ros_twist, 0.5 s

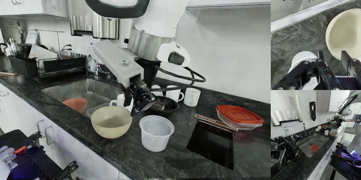R 306 -275 300, 12 25 -96, 34 90 28, 35. Camera 16 -461 490, 80 48 -36, 54 -84 8

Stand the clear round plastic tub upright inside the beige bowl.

twist: {linear: {x: 0.047, y: -0.130, z: 0.030}, angular: {x: 0.05, y: -0.01, z: 0.00}}
gripper: {position: 0.034}
